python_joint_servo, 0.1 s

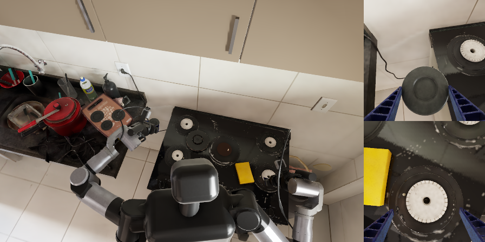R joints 39 -40 -62 -130 -84 86 -112, 179 -483 59, 52 7 -85, 13 -99 0, 95. L joints -62 70 -46 -107 62 50 61, 546 145 128, 67 -38 -64, -49 -87 1, 69. Camera -141 22 1251, 52 -4 -85, -10 -99 -2
right.servo_j([0.673, -0.698, -1.086, -2.269, -1.471, 1.509, -1.951])
right.gripper.move(0.095)
left.servo_j([-1.074, 1.213, -0.795, -1.863, 1.080, 0.874, 1.056])
left.gripper.move(0.069)

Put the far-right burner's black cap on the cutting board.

right.gripper.move(0.096)
left.servo_j([-1.119, 1.258, -0.758, -1.783, 1.102, 0.925, 1.024])
left.gripper.move(0.056)
